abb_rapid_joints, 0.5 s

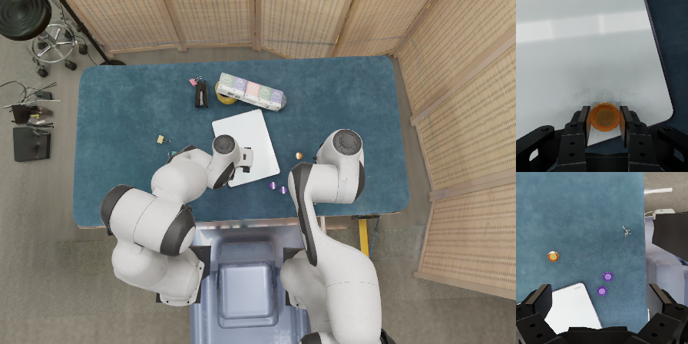R joints -1 -40 0 -153 1 112 46, 329 -252 308, -2 1 -100, -100 3 2, 85. L joints -14 12 -11 -149 3 160 19, 388 60 37, -2 -1 -100, -100 3 2, 27. Camera 101 -50 1427, 19 0 -98, 3 -100 0
T_ROB_R: MoveAbsJ [-0.8,-40.4,0.0,-152.8,0.7,111.6,45.6], vmax, fine, tool0;
T_ROB_R: g_MoveTo 84.9;
T_ROB_L: MoveAbsJ [-14.3,12.5,-10.6,-149.0,3.5,160.4,18.8], vmax, fine, tool0;
T_ROB_L: g_MoveTo 26.6;

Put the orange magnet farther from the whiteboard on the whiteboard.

T_ROB_L: MoveAbsJ [-15.9,14.5,-8.8,-147.7,7.2,161.7,15.2], vmax, fine, tool0;
T_ROB_L: g_MoveTo 0.0;
